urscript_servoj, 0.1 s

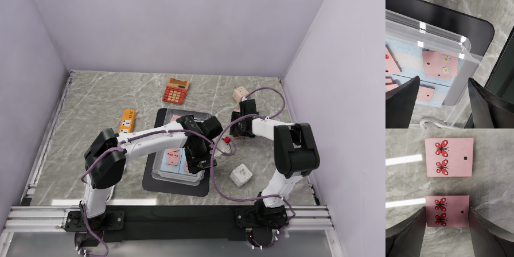R joints 6 100 51 -9 7 13, 376 -273 23, 55 -8 -83, -13 -99 0, 55. L joints -62 112 94 -57 6 19, 182 -53 112, 1 -28 -96, -99 -14 3, 68. Camera -185 21 933, 53 -7 -84, -4 -100 7
servoj([0.1133, 1.7476, 0.8932, -0.1544, 0.1305, 0.2231]) # right
rq_move(86) # right
servoj([-1.0856, 1.9592, 1.6409, -0.9928, 0.1128, 0.3363]) # left
rq_move(46) # left

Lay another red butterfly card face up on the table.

rq_move(103) # right
servoj([-1.0847, 1.9631, 1.6178, -0.9460, 0.0764, 0.3476]) # left
rq_move(47) # left
